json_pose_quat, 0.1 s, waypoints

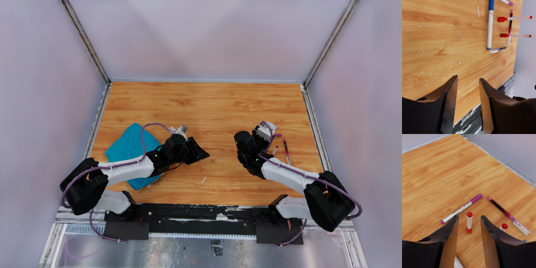R 303 -269 149, 77 -62 -15, -63 -78 2, 29. L 227 -3 105, 53 -65 -54, 1 -63 78, 30. Camera -178 -12 970, 51 3 -86, 3 -100 -1
{"right": {"position": [0.303, -0.269, 0.149], "rotation": [0.222, 0.717, -0.246, 0.613], "gripper": 0.029}, "left": {"position": [0.227, -0.003, 0.105], "rotation": [0.412, 0.868, 0.123, 0.249], "gripper": 0.030}}

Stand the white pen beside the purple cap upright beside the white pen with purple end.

{"right": {"position": [0.302, -0.268, 0.166], "rotation": [0.226, 0.708, -0.255, 0.618], "gripper": 0.030}, "left": {"position": [0.228, -0.003, 0.106], "rotation": [0.413, 0.868, 0.120, 0.249]}}
